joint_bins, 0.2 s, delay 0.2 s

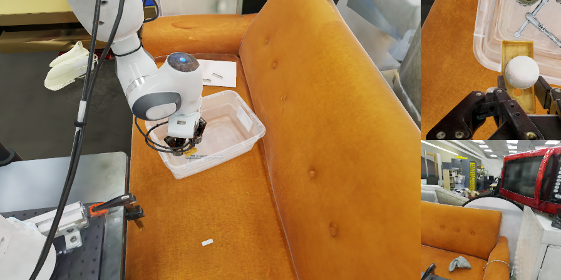R joints 48 42 -1 -129 30 171 75, 351 349 241, -4 6 -100, 85 52 0, 39. Camera 360 -199 984, 7 60 -79, 99 -12 0

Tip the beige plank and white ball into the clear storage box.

131 138 128 139 128 127 132 0
